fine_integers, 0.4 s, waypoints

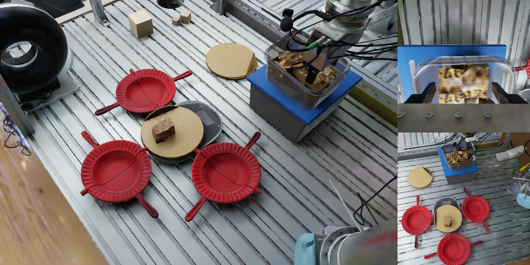R 385 -195 191, 0 0 -100, -3 100 0, 84. Camera 141 399 729, 44 -39 -81, -65 -76 2
38515,-19535,19141,411,-31391,36,8440

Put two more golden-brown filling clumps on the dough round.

38515,-19535,17541,375,-31387,33,8633
